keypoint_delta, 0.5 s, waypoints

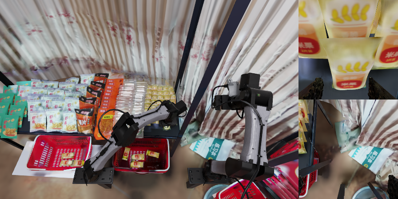R 380 663 428, -2 89 46, 100 1 1, 94. L 127 927 448, 3 98 19, 100 -4 3, 51. Camera 1415, 2 83 56, 100 -2 0

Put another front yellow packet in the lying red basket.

R500500500495500500504500500 L501515503495500502505500502
